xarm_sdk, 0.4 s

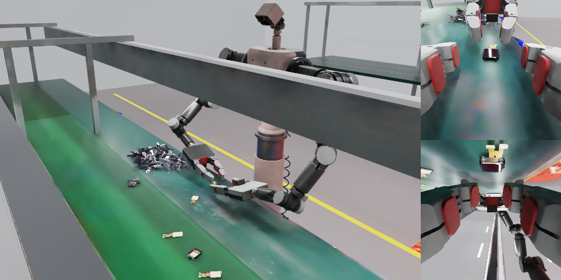R 311 -2 51, -4 96 -27, -100 -4 3, 46. L 306 53 37, 7 -96 -29, -100 -6 -2, 106. Base. Camera 1096 1451 855, -43 -84 -34, -89 46 0
right.set_servo_cartesian([310.8, -2.4, 51.2, 174.0, 74.4, -93.8])
right.set_gripper_position(366)
left.set_servo_cartesian([306.5, 53.1, 37.5, -175.8, -73.3, -90.4])
left.set_gripper_position(850)
base.move(0.0, 0.0, 0.0)

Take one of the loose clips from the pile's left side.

right.set_servo_cartesian([314.8, -13.7, 65.6, 175.0, 71.7, -95.4])
left.set_servo_cartesian([307.8, 50.9, 43.1, -174.2, -73.7, -91.9])
left.set_gripper_position(847)
base.move(0.0, 0.0, 0.1)
